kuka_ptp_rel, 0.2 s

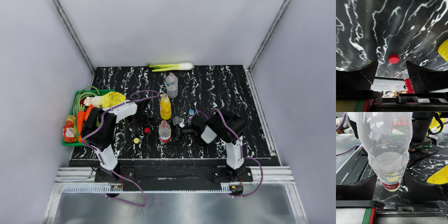R joints 40 115 28 81 -54 -2, 197 42 66, -8 100 -5, 100 8 -3, 87. L joints -25 102 62 -46 1 -49, 256 158 20, 5 -4 -100, 42 -91 6, 87. Camera -176 9 958, 51 2 -86, 0 -100 -2

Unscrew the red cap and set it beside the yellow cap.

R: PTP_REL {A1 -1.41, A2 -1.82, A3 -1.45, A4 -0.62, A5 -1.32, A6 -0.20}
R: GRIP(87.7)
L: PTP_REL {A1 0.03, A2 -1.41, A3 3.19, A4 -4.09, A5 0.06, A6 0.02}
L: GRIP(87.6)
